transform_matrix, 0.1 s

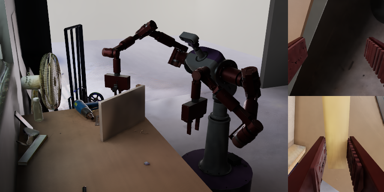R 725 -150 151, 0 1 -100, 65 -76 0, 20. L 522 397 129, 1 -1 -100, -94 -34 -1, 61. Base. Camera 1377 1550 832, -42 -84 -34, -90 44 0
right matrix: 0.762 0.647 0.001 0.725 0.647 -0.762 0.005 -0.150 0.004 -0.004 -1.000 0.151; gripper: 0.020
left matrix: 0.336 -0.942 0.009 0.522 -0.942 -0.336 -0.005 0.397 0.008 -0.007 -1.000 0.129; gripper: 0.061
base: 0.000 0.000 0.000

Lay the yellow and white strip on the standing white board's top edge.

right matrix: 0.806 0.592 0.001 0.702 0.592 -0.806 0.009 -0.135 0.007 -0.007 -1.000 0.198; gripper: 0.009
left matrix: 0.335 -0.942 0.009 0.522 -0.942 -0.335 -0.005 0.397 0.008 -0.007 -1.000 0.129; gripper: 0.060
